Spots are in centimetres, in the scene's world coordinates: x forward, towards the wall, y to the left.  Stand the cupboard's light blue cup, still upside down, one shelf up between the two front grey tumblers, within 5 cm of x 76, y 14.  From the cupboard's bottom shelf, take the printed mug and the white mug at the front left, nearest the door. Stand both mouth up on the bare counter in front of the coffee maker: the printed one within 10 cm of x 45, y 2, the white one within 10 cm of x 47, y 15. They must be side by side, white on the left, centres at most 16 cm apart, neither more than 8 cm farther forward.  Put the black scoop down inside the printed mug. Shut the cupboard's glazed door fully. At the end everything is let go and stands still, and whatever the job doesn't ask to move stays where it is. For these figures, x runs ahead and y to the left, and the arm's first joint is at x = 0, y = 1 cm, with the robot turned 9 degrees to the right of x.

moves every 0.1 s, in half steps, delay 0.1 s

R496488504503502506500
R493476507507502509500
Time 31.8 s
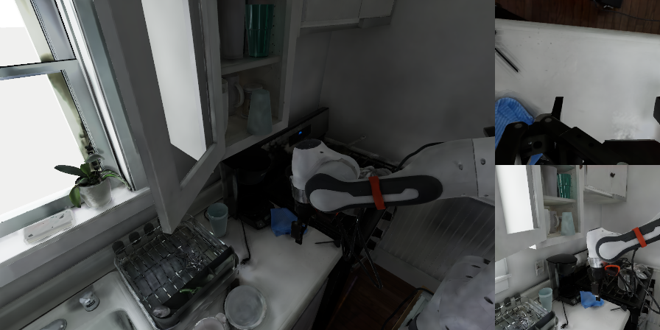C534 R549663382512599492438501421087e637566320

R485446515514504521500
R480418522521508530500
R478392528528510540500
R480378528530512544500
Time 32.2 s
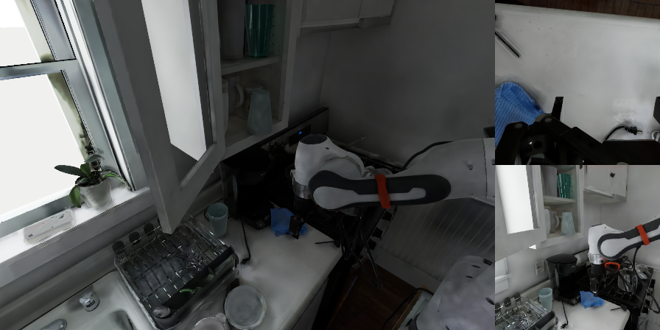C534 R544654386502600500437501422087e641566317

R484374527530512546500
R486374527530510546500
R486374529532510545500
R487372531532508545500
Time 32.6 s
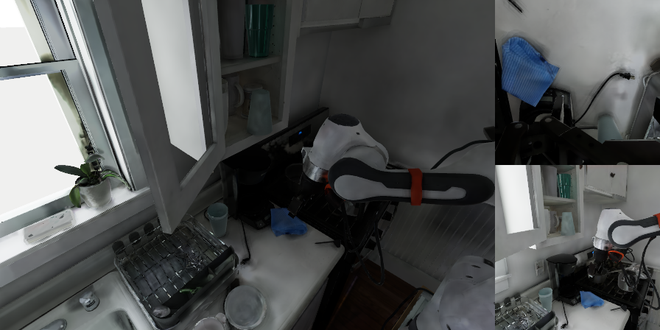C534 R540635391480597516434499424087e650568308

R485372531532508543500
R485370533532508543500
R485370533534508543500
R487370535534506543500
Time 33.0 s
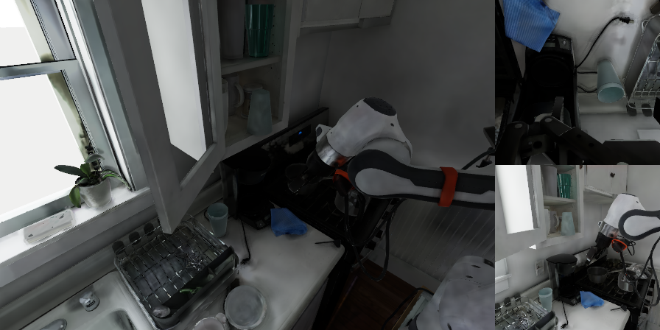C534 R535614397461586533433498426087e656571302

R489370535534506541500
R489372535534506539500
R491372535536504539500
R491374535536504539500
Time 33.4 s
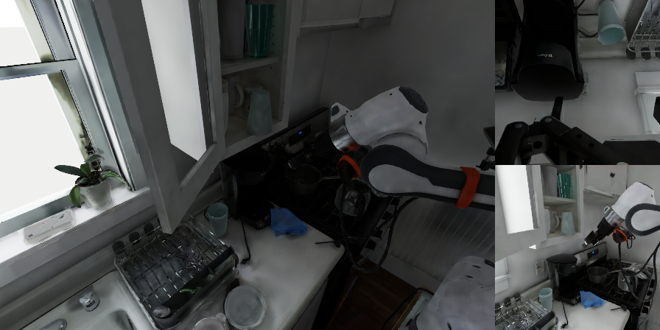C534 R531594402445568548432497426087e659572299

R493380533537504537500
R495384533537504537500
R495388533539504535500
R497392530539504533500
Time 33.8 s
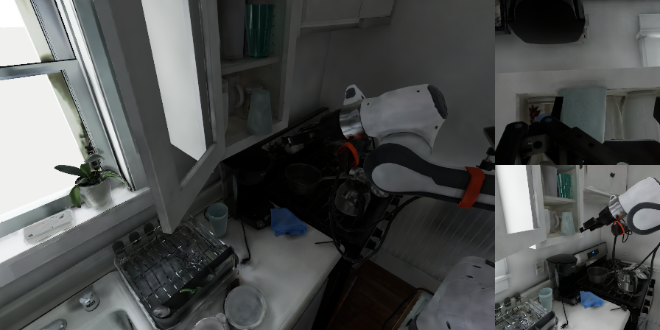C534 R529575407433545559432496426087e658573297

R494400529539506531500
R492406527539506531500
R492428523532504525500
R492448519524504518500
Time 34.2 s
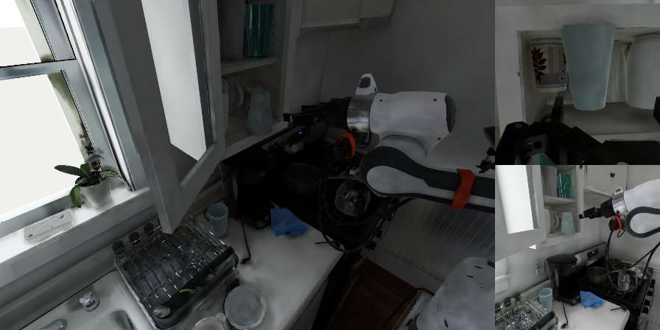C534 R528559410429522566432499427087e656572297

R493472513515502511500
R497486508508502505500
R496492504504502504500
R498496504
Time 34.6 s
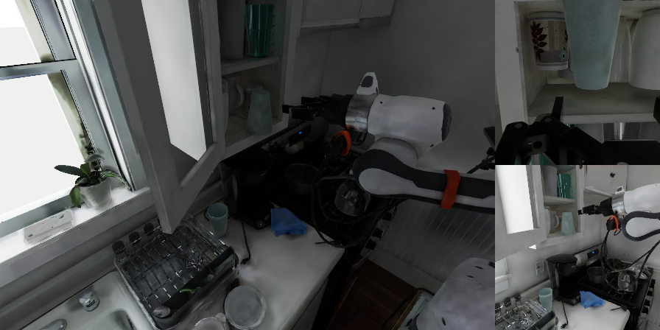C534 R527556412428515568432499427087e654572298

R498496502
R500498504
hold
hold
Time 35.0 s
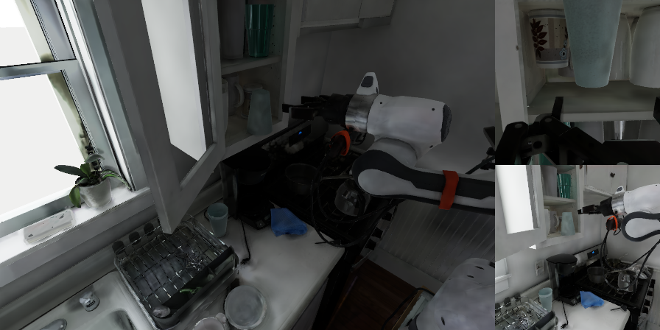C534 R527555412428514568431499428087e654572298

hold
hold
hold
hold
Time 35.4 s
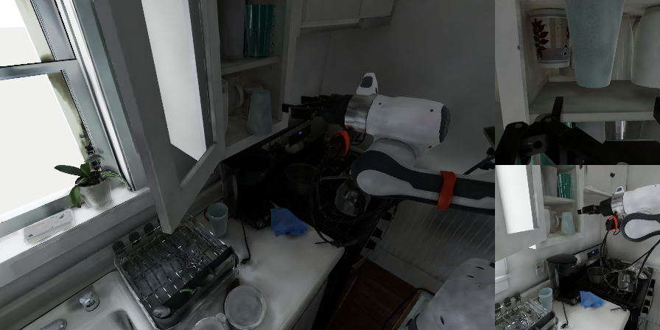C534 R527556412428514568431500428087e653571298

R489504511502500502500
R478510522504500504500
R457518542509500507500
R443524559511500509500
R437526566509500509500
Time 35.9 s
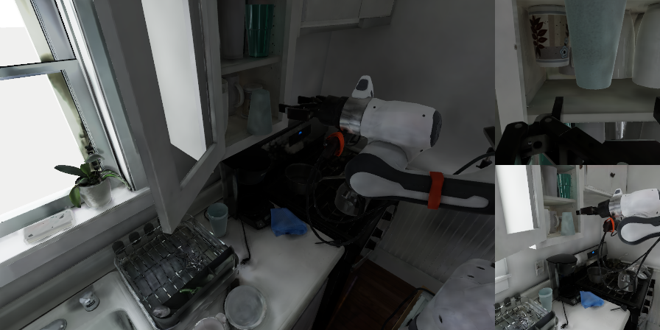C534 R524557416428509569431500428087e648570301

R432520572509500509500
R430508572507500509500
R437498562507500507500
R443490555503500506500
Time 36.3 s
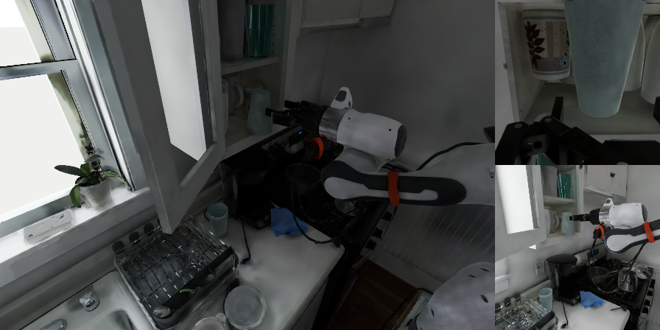C534 R515563425428504569431501428087e637567309

R452484548
R461480540
R467480533
R470484527
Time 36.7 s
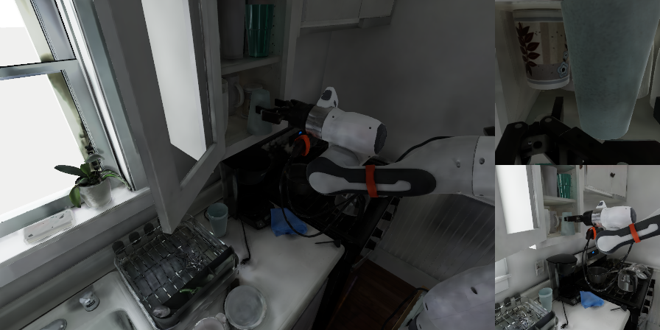C534 R509562430428503569431499428087e631566316

R476486522
R480488520
R483488518
R489488515
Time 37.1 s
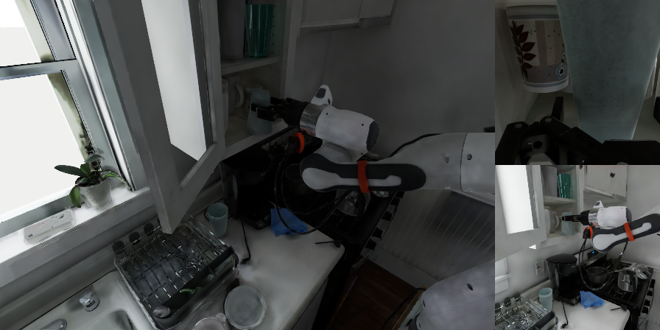C534 R506562433428503569431498428087e629566318

R491490511
R495490508
R496490504
R496490504
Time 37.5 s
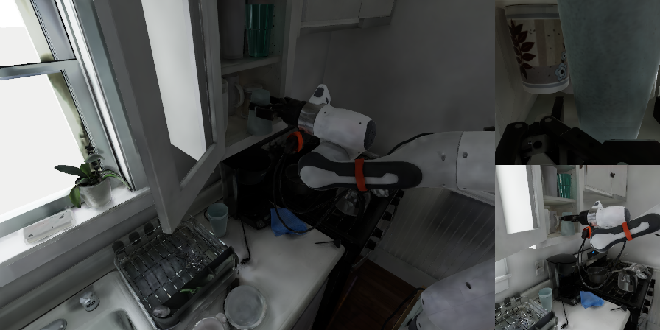C534 R506562433428503569431498428087e628566319

R496490504
R496492502504500498460
R496496502502500498460
R498500502502500498460
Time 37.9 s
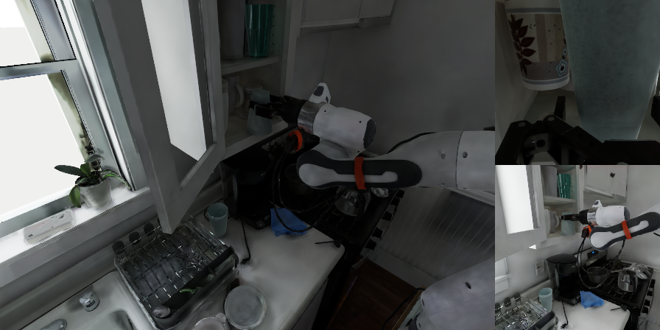C534 R506560434428502569431500428074e628566320

R498502500500500500460
R498502498500500500460
R500502498500500500460
R500502498500500500460
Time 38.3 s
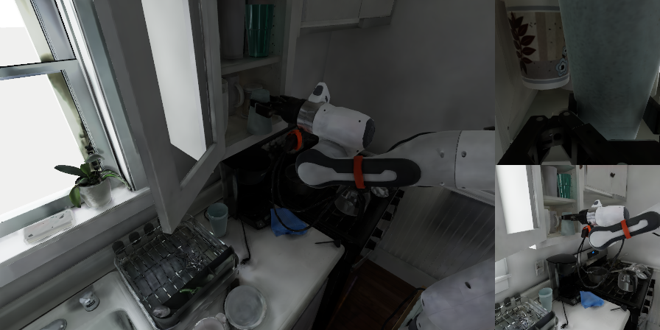C534 R505560434428502569431500428063e627566320

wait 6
R502498500
R502494500
R502490500
R502486500
R502486500
R502486500
R502488500
R502490500
R502492500
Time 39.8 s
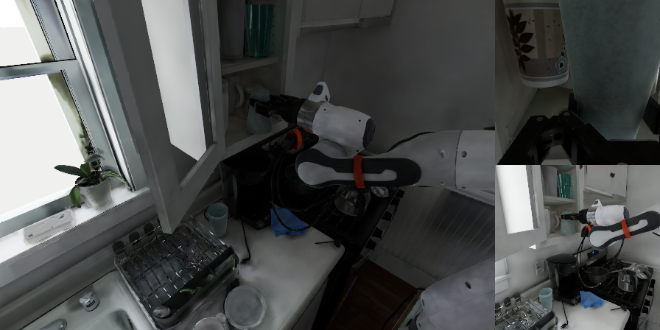C534 R505559434428501569431500428063e627566320

R502496500
hold
hold
hold
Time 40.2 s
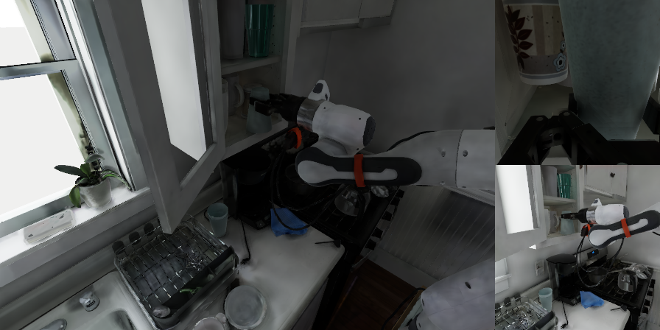C534 R505559434428501569431500428063e628566320

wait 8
R511496489
R522490478500498498490
R536464457498494496490
R547440438498492496490
